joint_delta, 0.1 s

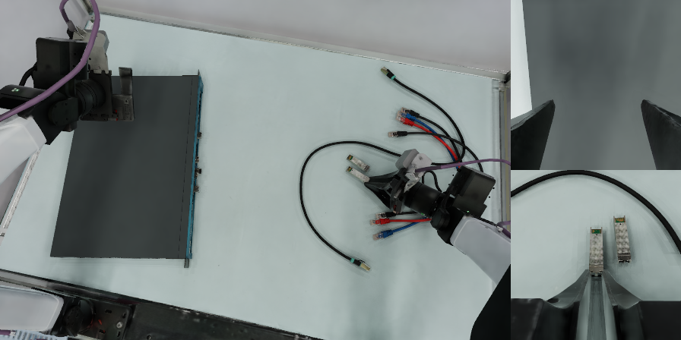R joints -13 115 54 4 -64 -52, 402 -254 26, 43 82 -37, 88 -48 -3, 13. L joints -1 99 75 -29 -13 -4, 425 340 137, 59 21 -78, 19 -97 -12, 88. Camera 155 -39 752, 29 7 -95, 20 -98 -1

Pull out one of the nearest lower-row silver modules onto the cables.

R500502497509499505487
